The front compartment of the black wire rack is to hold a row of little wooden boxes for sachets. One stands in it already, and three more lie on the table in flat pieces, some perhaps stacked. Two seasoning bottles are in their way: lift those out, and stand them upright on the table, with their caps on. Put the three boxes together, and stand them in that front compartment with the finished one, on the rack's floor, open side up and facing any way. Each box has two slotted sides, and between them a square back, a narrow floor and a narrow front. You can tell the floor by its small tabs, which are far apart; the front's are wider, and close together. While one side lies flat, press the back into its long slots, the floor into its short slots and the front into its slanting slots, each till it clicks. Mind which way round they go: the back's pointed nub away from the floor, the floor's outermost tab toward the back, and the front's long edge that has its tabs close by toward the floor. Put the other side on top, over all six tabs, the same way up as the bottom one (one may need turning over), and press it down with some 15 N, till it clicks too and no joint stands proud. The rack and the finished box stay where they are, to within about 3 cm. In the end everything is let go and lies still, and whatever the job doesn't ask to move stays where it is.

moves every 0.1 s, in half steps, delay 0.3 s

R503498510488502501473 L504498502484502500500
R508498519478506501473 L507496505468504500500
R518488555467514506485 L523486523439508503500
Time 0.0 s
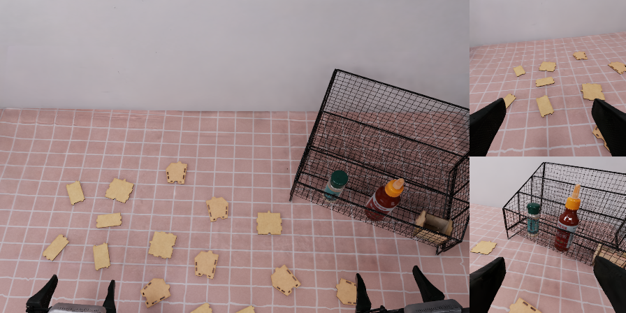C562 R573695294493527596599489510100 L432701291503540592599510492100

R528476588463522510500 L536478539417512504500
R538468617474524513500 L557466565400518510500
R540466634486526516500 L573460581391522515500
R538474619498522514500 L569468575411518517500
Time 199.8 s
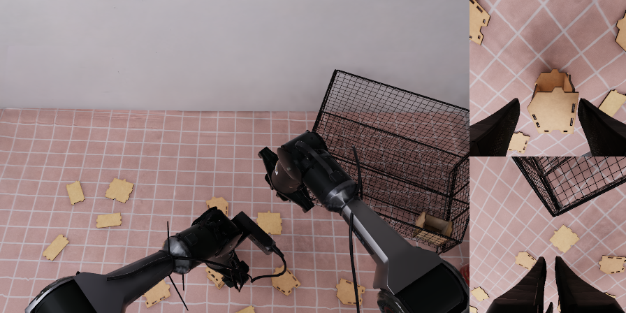C562 R525697336491598515561517423011 L495720303498600499571501429067

L504490500
L502488498
L502484496
L494482487
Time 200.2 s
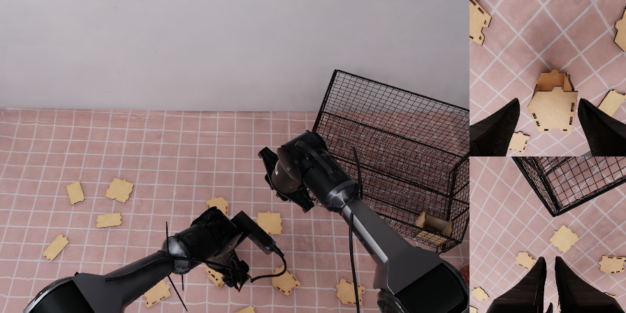C562 R525697336491598515561517423011 L495719303498600500571501429067

L484480482
L480484479498502500500
L478490479
L486496484
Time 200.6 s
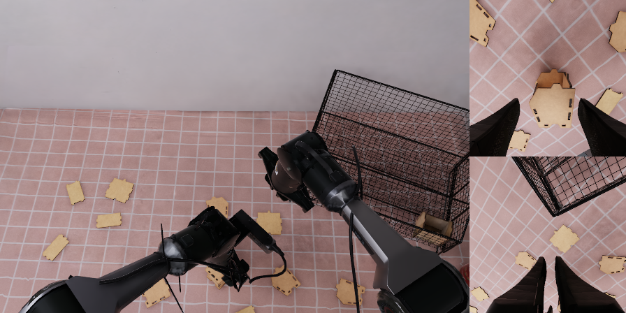C562 R525697336491598515561517423011 L494716302500600502570501429067

L491498491
L497500494
L498500496
L498500496
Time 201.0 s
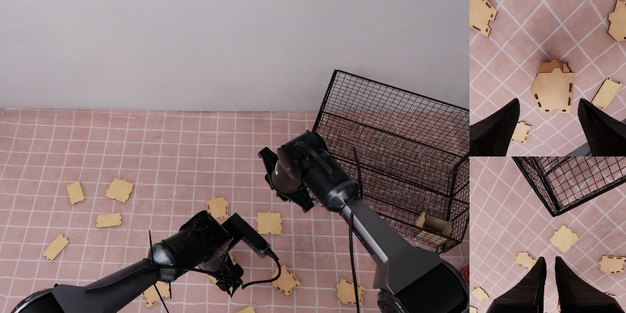C562 R525697336491598515561517423011 L492715300500600502570501429067

L497500496
L498500496
hold
hold
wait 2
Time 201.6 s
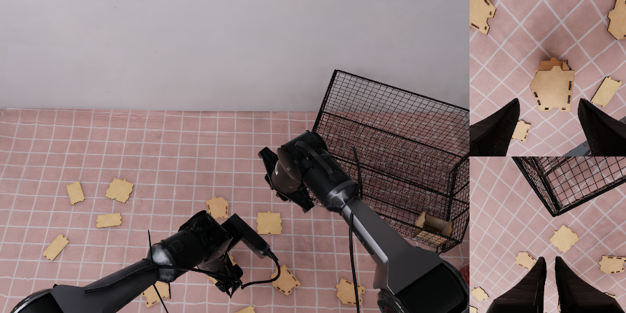C562 R525697336491598515561517423011 L492715300500600501570501429067

L500502498498500500461
L502502496500500500461
L505504495500500500475
L507506491500500500494
L507508495
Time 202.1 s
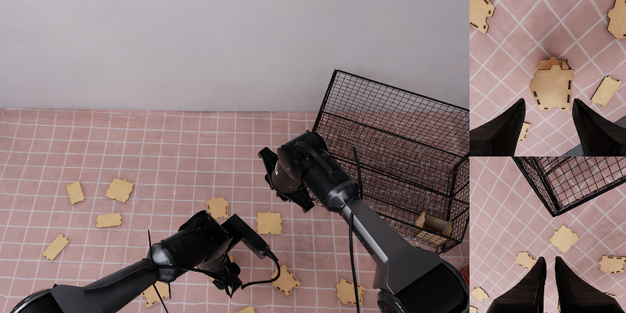C562 R525697336491598515561517423011 L492715300500600500570500429044

L507508495
L506510497
L506512499
L508514501
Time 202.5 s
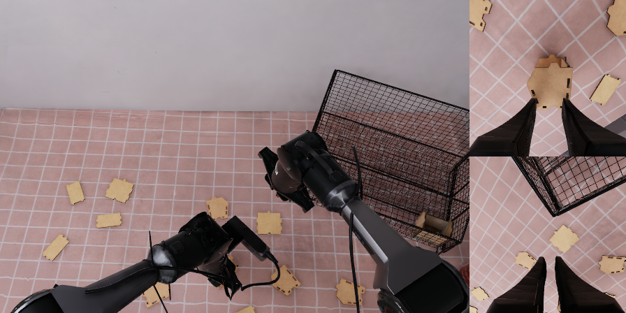C562 R525697336491598515561517423011 L492716299499600499570500428029

L508516501
L508526501
L506534501500500500500
L504558500498500504500
